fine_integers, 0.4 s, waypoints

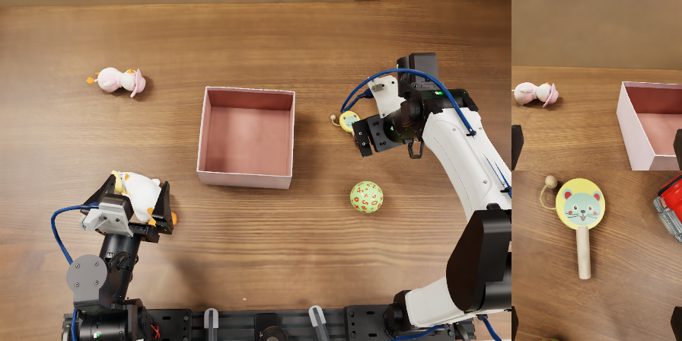R 360 -232 101, 25 7 -97, 30 -95 1, 95. L 240 225 182, 98 -18 -7, -18 -98 7, 95. Camera 32 26 896, 31 -1 -95, -2 -100 0
36006,-23216,10145,-30530,-4684,-4003,9460,24021,22492,18184,21757,-1175,20142,9460

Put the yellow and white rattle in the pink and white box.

37101,-22304,10204,-30316,-5374,-3783,9460,24021,22492,18189,21755,-1175,20144,9460
